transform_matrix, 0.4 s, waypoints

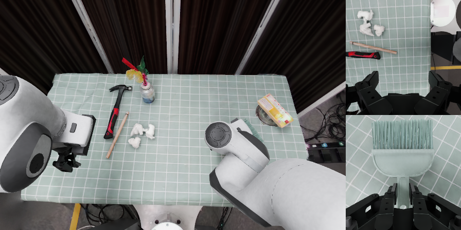R 434 -234 85, 18 -33 -93, -84 -55 3, 20. L 327 253 301, -3 0 -100, -100 0 3, 85. Camera 206 -22 896, 39 3 -92, 8 -100 1
right matrix: 0.517 -0.836 0.183 0.434 -0.771 -0.548 -0.325 -0.234 0.372 0.027 -0.928 0.085; gripper: 0.020
left matrix: -0.004 -1.000 -0.025 0.327 -1.000 0.004 0.002 0.253 -0.002 0.025 -1.000 0.301; gripper: 0.085

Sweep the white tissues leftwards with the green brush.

right matrix: 0.515 -0.836 0.189 0.419 -0.786 -0.549 -0.285 -0.232 0.342 -0.002 -0.940 0.083; gripper: 0.000
